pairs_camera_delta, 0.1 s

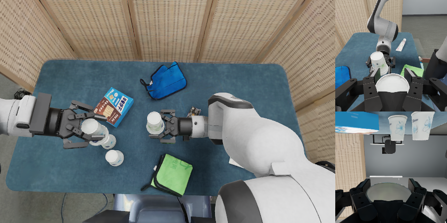R -62 59 726, -100 -1 -2, 0 94 -35, 69. L -198 47 535, 87 16 47, 2 94 -35, 46. Camera 873, 2 -36 -93

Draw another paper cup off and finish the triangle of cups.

R: position x=+0 y=+0 z=+0 rotation rx=-0.1 ry=+0.0 rz=+0.0 | L: position x=-35 y=+24 z=+5 rotation rx=+1.2 ry=+1.7 rz=+0.6 grip=+1
